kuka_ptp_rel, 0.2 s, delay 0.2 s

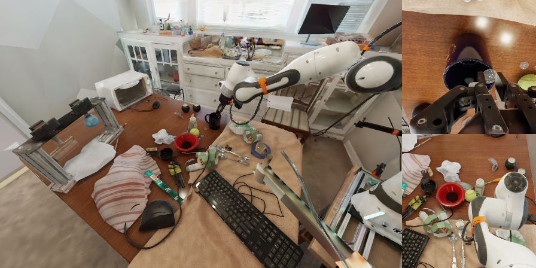R joints -7 50 23 -74 -18 138 -10, 804 151 127, 26 13 -96, -45 89 -1, 20. Camera 255 718 677, 58 -45 -68, -62 -79 0

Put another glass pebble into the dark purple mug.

PTP_REL {A1 -0.41, A2 0.11, A3 0.11, A4 0.36, A5 0.08, A6 -0.29, A7 -0.66}
GRIP(0.0)
